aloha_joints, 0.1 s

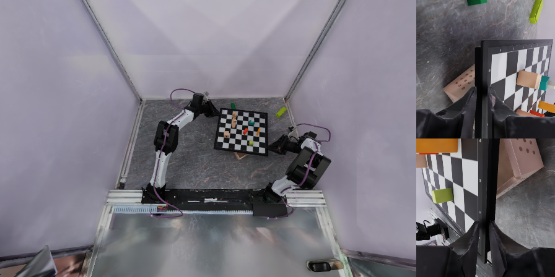R joints -37 91 52 -48 -59 -13, 265 -325 114, 53 67 -51, -9 -56 -82, 12. L joints -23 136 109 -8 31 -48, 518 -39 114, 44 -75 -50, -8 -58 81, 10. Camera -157 4 982, 49 3 -87, 1 -100 -3
[-0.406, 2.379, 1.900, -0.137, 0.538, -0.843, 0.12, -0.648, 1.583, 0.905, -0.846, -1.023, -0.227, 0.14]

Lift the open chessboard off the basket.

[-0.407, 2.375, 1.900, -0.145, 0.543, -0.848, 0.00, -0.641, 1.575, 0.908, -0.860, -1.012, -0.219, 0.00]
